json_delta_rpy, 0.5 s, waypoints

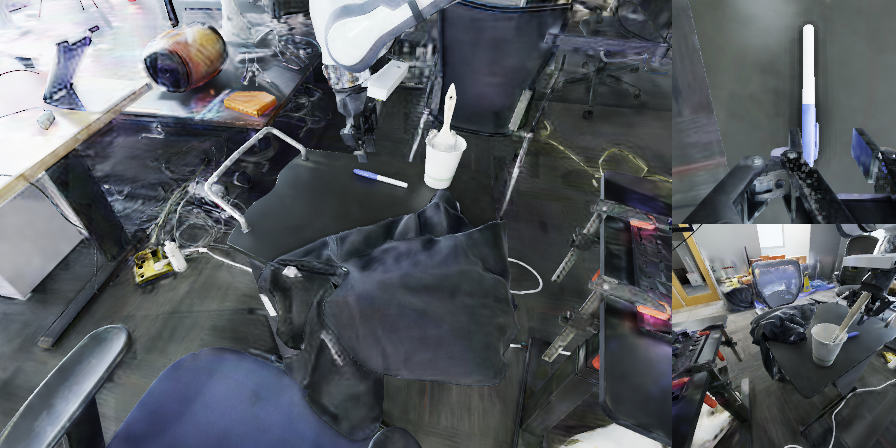R 691 -90 75, -26 -3 -96, 1 100 -3, 42. Camera 425 591 547, 33 -64 -69, -90 -44 -2

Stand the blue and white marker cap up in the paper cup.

{"arm": {"position": {"x": 15.9, "y": -7.2, "z": -18.6}, "rotation": {"roll": 1.7, "pitch": 1.2, "yaw": 0.2}}}
